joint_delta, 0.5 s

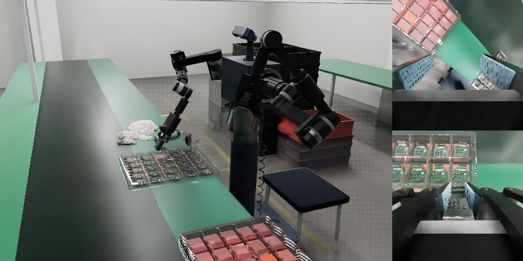R joints -17 55 -108 41 77 78, 460 -170 74, 54 0 -84, 0 -100 0, 26. L joints -52 -7 -113 79 -123 119, 303 496 388, 30 0 -95, 63 -75 20, 84. Camera 914 1670 859, -33 -88 -34, -94 35 0

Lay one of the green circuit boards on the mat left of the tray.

R613641558603570541494
